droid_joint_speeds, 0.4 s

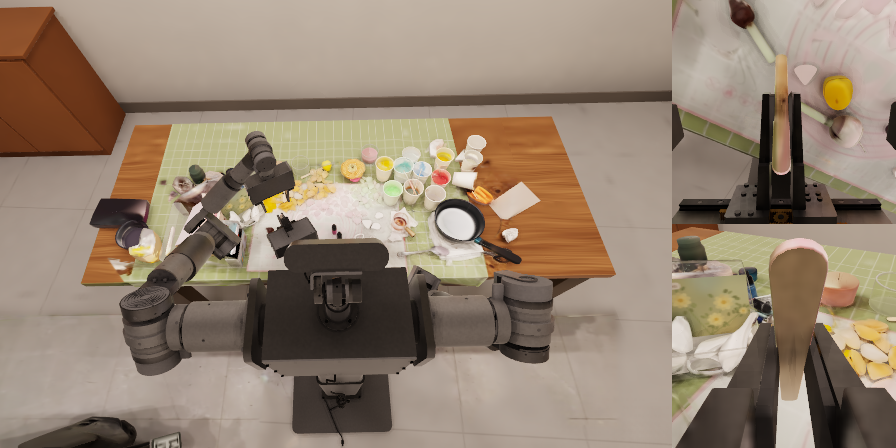R joints 125 -112 -148 -76 -27 55 47, 453 197 162, 85 43 -31, 45 -89 -1, 8. L joints -138 -91 137 -98 -46 127 -95, 473 206 221, -5 -2 -100, 46 -89 0, 79. Camera -170 -6 1255, 48 1 -88, -2 -100 -2

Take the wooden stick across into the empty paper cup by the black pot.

[-0.04, 0.00, 0.03, -0.02, -0.02, -0.01, -0.04, 0.92, -0.06, 0.09, 0.10, 0.00, -0.13, -0.10, -0.07, 0.00]
